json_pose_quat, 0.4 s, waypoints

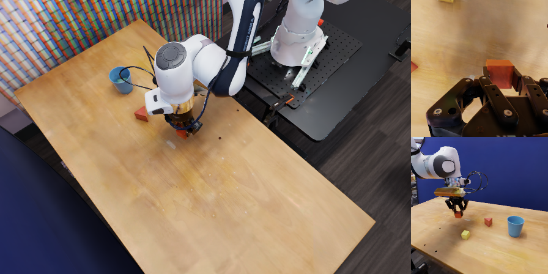R 525 -4 67, 0 0 -100, -28 96 0, 37. Camera 747 368 861, -29 -34 -89, -75 66 -1
{"arm": {"position": [0.525, -0.004, 0.067], "rotation": [0.001, 0.141, -0.990, 0.000], "gripper": 0.037}}

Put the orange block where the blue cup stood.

{"arm": {"position": [0.544, -0.074, 0.057], "rotation": [0.000, 0.142, -0.990, 0.003], "gripper": 0.000}}
